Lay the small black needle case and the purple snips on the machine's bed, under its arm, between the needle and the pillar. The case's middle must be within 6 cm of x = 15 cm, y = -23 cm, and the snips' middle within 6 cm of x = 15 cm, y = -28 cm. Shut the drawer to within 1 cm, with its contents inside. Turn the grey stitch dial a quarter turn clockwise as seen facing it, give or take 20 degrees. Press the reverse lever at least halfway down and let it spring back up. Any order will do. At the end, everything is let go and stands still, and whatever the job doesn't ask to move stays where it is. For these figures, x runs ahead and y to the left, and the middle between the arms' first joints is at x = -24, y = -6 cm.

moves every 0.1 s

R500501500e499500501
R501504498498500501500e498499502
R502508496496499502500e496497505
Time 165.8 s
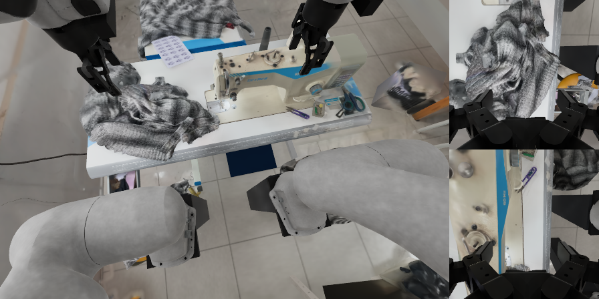C571 R549596346499600498517498402085e570508232 L434591327500600503520503402085e459508209

R504514493494498504500e493496509
R505522490490498507500e489493513
R506529486487497510500e486491519
R507534484485497512500e484488526
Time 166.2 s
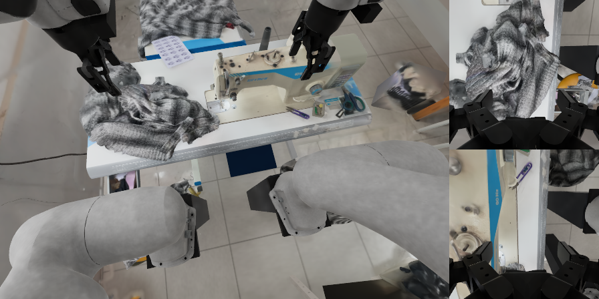C571 R551600344494599492520493402085e568507233 L434591327500600503520503402085e459508209

R506537483484497514500e483487531
R504538481484497517500e483487535
R502538480484497520500e484487539
R500538479485498523500e486487542
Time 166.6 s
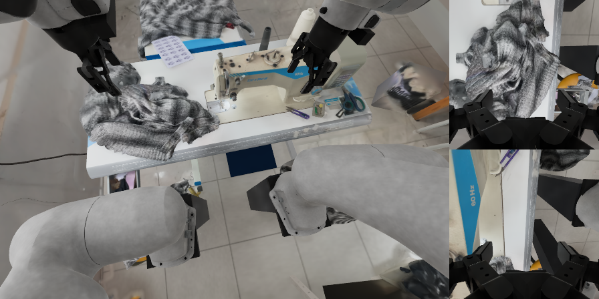C571 R553610338479595478525483405085e564505241 L434591327500600503520503402085e459508209

R498537479487499525500e488488546
R496535480489500528500e491489549
R494533481491502531500e495490551
R492530484494504533500e499492554
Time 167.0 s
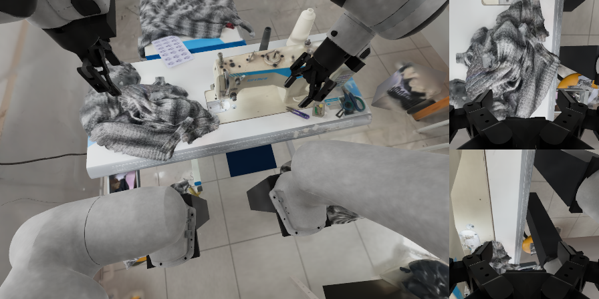C571 R552618333458585470529481406085e562502250 L434591327500600503520503402085e459508209

R490527488498506534500e504494556
R490524492501508535500e509496556
R490521497505511535500e515498556
R491518502509514535500e521501555
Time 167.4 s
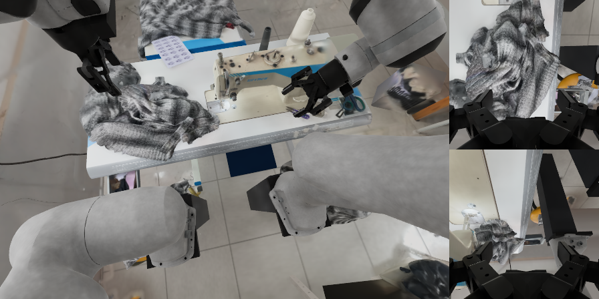C571 R550624330429567476526493404085e563500264 L434591327500600503520503402085e459508209

R493515507513517533500e526503553
R497513512516520531500e531506550
R501511516519523529500e536508546
R505509520522526526500e541511542
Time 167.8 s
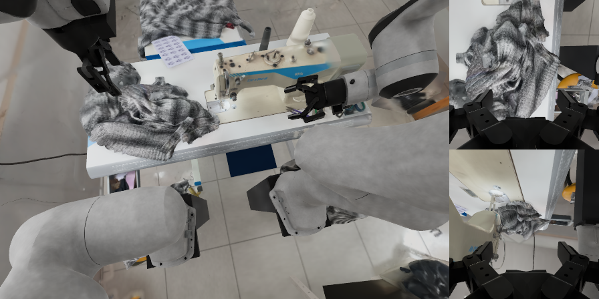C571 R550628334409541504503518402085e571502277 L434591327500600503520503402085e459508209

R511509522523528522500e545513538
R518509523524531518500e548516533
R525509524524533514500e550518527
R529509523524535511500e552519522
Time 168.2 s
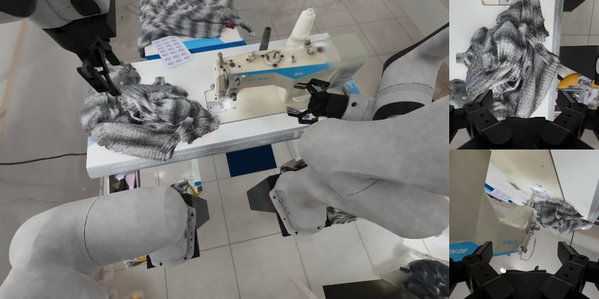C571 R557630341411521540470539413085e583505285 L434591327500600503520503402085e459508209

R532510522522535507500e553521517
R534512519521535504500e552523513
R536513516519534501500e551524508
R538513513516534499500e550524504
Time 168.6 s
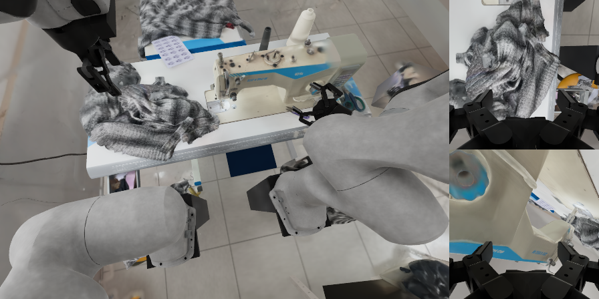C571 R568632347430507571443555438085e596510287 L434591327500600503520503402085e459508209

R538514510514533497500e547524500
R537514507512532495500e544524497
R534514504510529495500e540523495
R531514501507527494500e537522494
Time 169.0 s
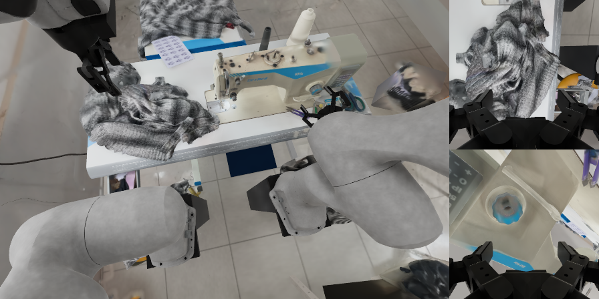C571 R581636348455502589432564464085e606515286 L434591327500600503520503402085e459508209

R528514500505524495500e533521493
R523512499504521495500e529519493
R518510498504518496500e525517493
R513508499503514497500e521515495
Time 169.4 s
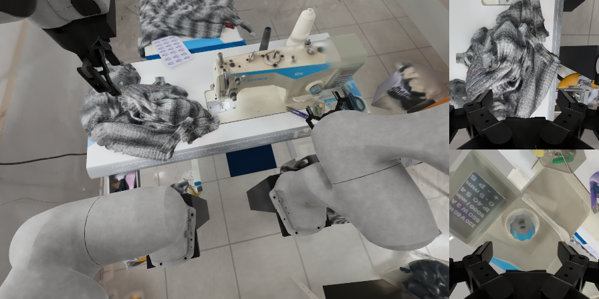C571 R589639348473501596431570480085e612518284 L434591327500600503520503402085e459508209

R508506499502511498500e516512497
R503504500501507499500e512509498
R500503501501505500500
R499502502501504500500
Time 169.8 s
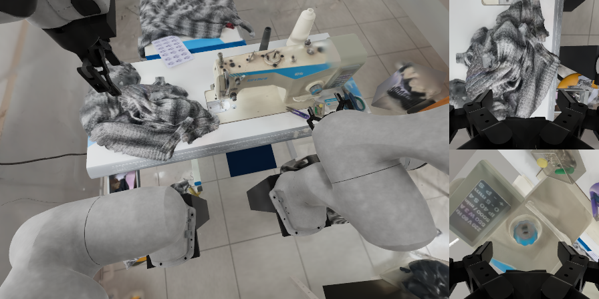C571 R590640347477501597431571483085e614520283 L434591327500600503520503402085e459508209

R498502502501504500500
R498502501501504500500
R498502500501503501500
R498502500
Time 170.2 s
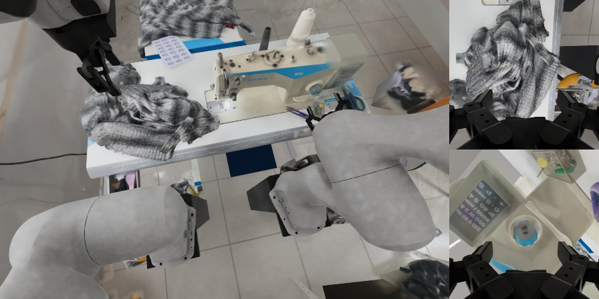C571 R590640348479500598431571485085e615521283 L434591327500600503520503402085e459508209

hold
hold
hold
hold
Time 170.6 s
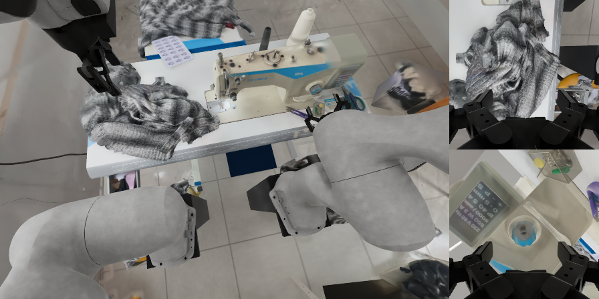C571 R590641347481500598430570486085e617522283 L434591327500600503520503402085e459508209

R502499501
R502499501
R502499501
R502499501
R502499501
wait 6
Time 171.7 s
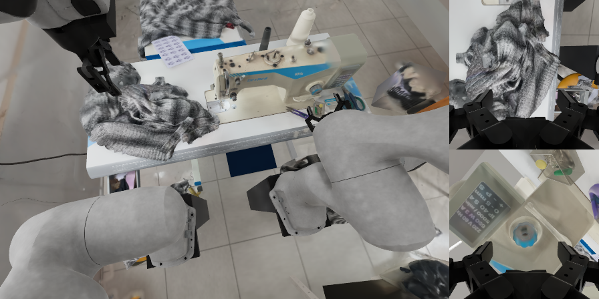C571 R590641348481500598431571487085e617522283 L434591327500600503520503402085e459508209

R498499509500500500468
R496500519500500500468
R494500525500499500470
R492501527499498500486
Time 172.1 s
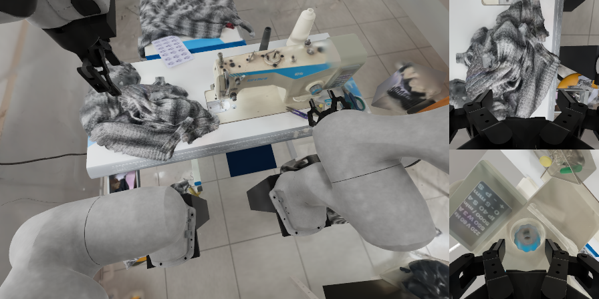C571 R590640352482499598431571488053e616522285 L434591327500600503520503402085e459508209

R493502525
R494503522
R496504514
R498504507
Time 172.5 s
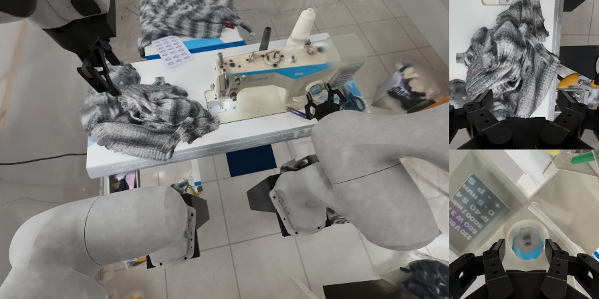C571 R588640359481499598431572488053e615522288 L434591327500600503520503402085e459508209

R499504503498499501472
R500504501498500501472
R500504500498500501474
R502501502499500501486
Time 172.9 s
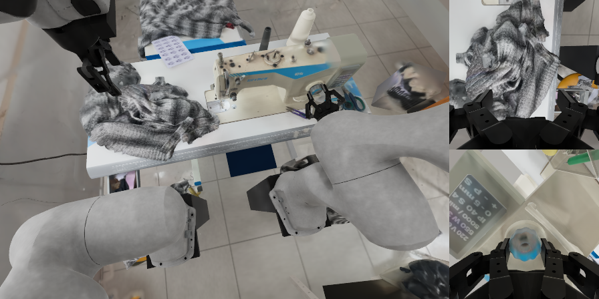C571 R588640359480500598431571486039e614522288 L434591327500600503520503402085e459508209

R502501502499500501486
R502501502499500501486
R502501502
R502501502
R502501502
R502501502
R502501502
R502501502
R502501502496500517490
R502501502493500532490
R503501502489500550490
R503501502486500562490
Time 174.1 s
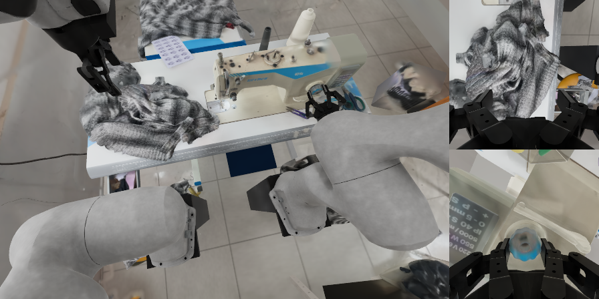C571 R588640359480500598411542482039e614522288 L434591327500600503520503402085e459508209

R503502502485500569490
R503502502484500572490
R502502502485500570490
R502502502486500567490
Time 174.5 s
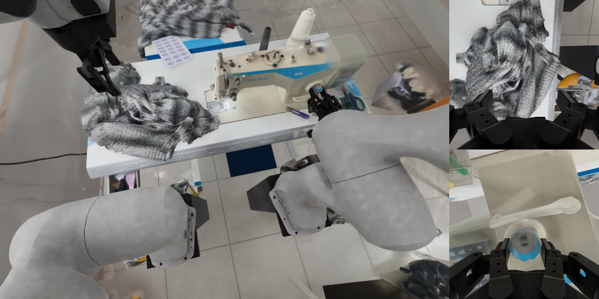C571 R588640359481500598407469482039e615521287 L434591327500600503520503402085e459508209

R502502502488500555490
R502502502491499545490
R501502502494499528490
R501502502497499515490
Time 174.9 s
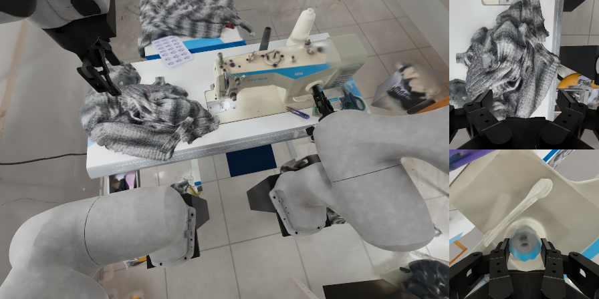C571 R589640359481501598429431487039e615521286 L434591327500600503520503402085e459508209

R501501502499499507515
R501501502500499503515
R501501502500499502515
R501502501500499502506
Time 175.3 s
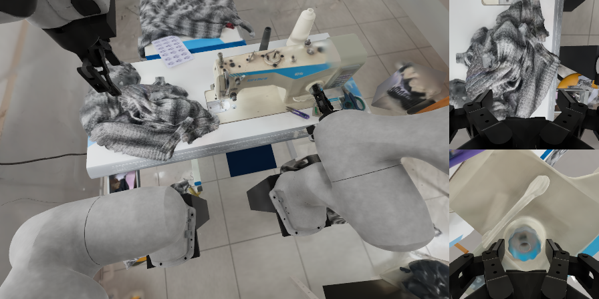C571 R589640360480500598431429486054e615521286 L434591327500600503520503402085e459508209

R500503499
R499503497
R498503497
R497502498
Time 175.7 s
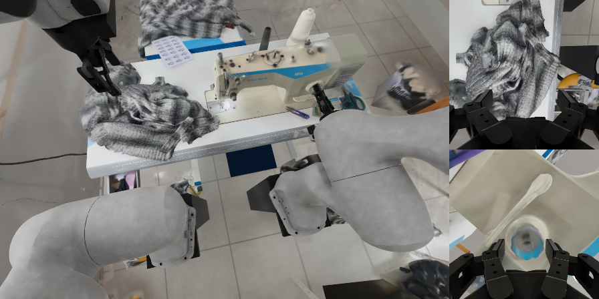C571 R590640360481501598432428487054e615521285 L434591327500600503520503402085e459508209

R497502498
R496501498
R497501499
R501501487501500499500
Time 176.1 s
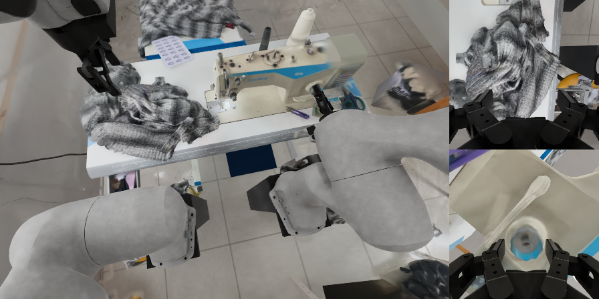C571 R589640359480500598433427486054e616522284 L434591327500600503520503402085e459508209

R504501475
R501502465499497495460
R496502461497495492460
R484500469495490488460
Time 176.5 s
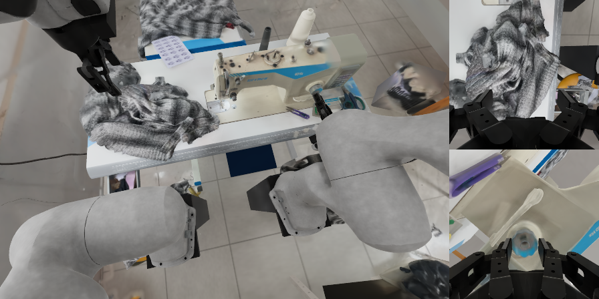C571 R588643351474502597432428483029e617522281 L434591327500600503520503402085e459508209

R473496478493486485464
R469491491492482482479
R469488501491479480490
R471487512490478479500
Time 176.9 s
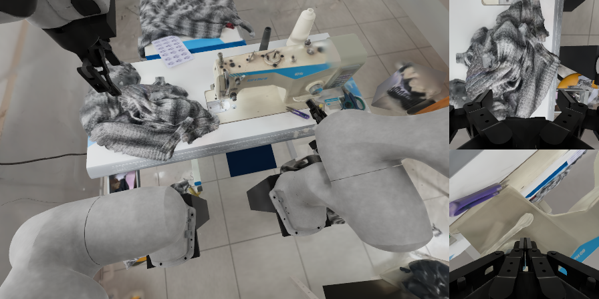C571 R580645348459513591427436476001e611517282 L434591327500600503520503402085e459508209

R475488520488478479500
R485497519490484483500
R494503517492491487499
R501508514495497491499
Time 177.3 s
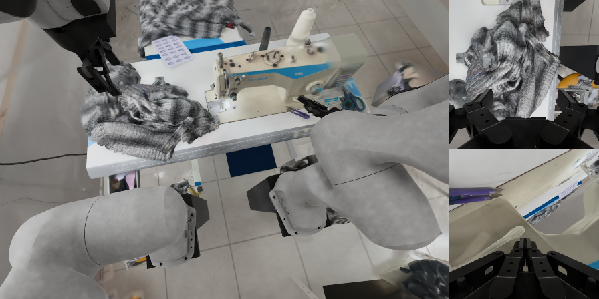C571 R574645352445528579424445466001e597510286 L434591327500600503520503402085e459508209

R504508510497501495499
R505509508498503497499
R506511508499504498499
R506514509499504498499
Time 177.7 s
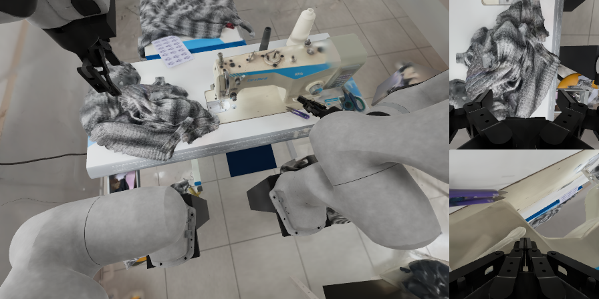C571 R574647353445529578424445466001e598511287 L434591327500600503520503402085e459508209

R507515509499504498499
R507516509500504497499
R507516509501504497499
R507514509501504497499
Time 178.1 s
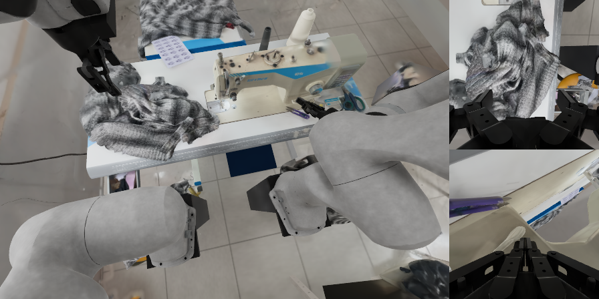C571 R574650353444530578424444467001e601513289 L434591327500600503520503402085e459508209

R507511508501504497499
R507508508500504497499
R507506507500503496499
R507505507500503496499
